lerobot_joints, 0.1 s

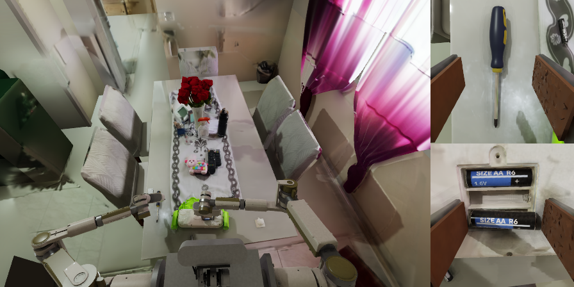R joints -26 96 -76 -116 -87 -94, 392 23 63, 0 -1 -100, -6 -100 1, 57. L joints 23 37 -118 -44 74 -78, 489 336 129, 41 4 -91, 10 -100 0, 52. Camera -73 -2 1302, 64 -2 -77, -4 -100 0
{"right_j1.pos": -25.8, "right_j2.pos": 96.1, "right_j3.pos": -75.9, "right_j4.pos": -115.6, "right_j5.pos": -86.8, "right_j6.pos": -93.7, "right_grip.pos": 68, "left_j1.pos": 23.4, "left_j2.pos": 36.8, "left_j3.pos": -118.3, "left_j4.pos": -44.4, "left_j5.pos": 73.9, "left_j6.pos": -77.7, "left_grip.pos": 62}

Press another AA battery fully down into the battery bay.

{"right_j1.pos": -25.8, "right_j2.pos": 96.1, "right_j3.pos": -75.9, "right_j4.pos": -115.6, "right_j5.pos": -86.8, "right_j6.pos": -93.7, "right_grip.pos": 77, "left_j1.pos": 23.9, "left_j2.pos": 36.9, "left_j3.pos": -118.2, "left_j4.pos": -44.0, "left_j5.pos": 74.1, "left_j6.pos": -77.7, "left_grip.pos": 62}
